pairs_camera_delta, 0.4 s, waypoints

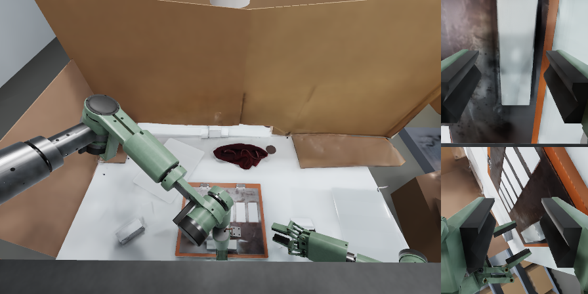R 181 275 672, -80 -12 59, 17 90 41, 35. L 4 309 684, 1 62 79, 2 79 -62, 49. Base. Head 0 52. Camera 783, 0 -62 -78

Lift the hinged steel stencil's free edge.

R: grip=+1 | L: position x=+0 y=+16 z=+14 rotation rx=+0.3 ry=+0.4 rz=+0.4 grip=-8 | base forward=+0 left=+0 turn_left=+0.0 | head pan=+0.0 tilt=-0.1
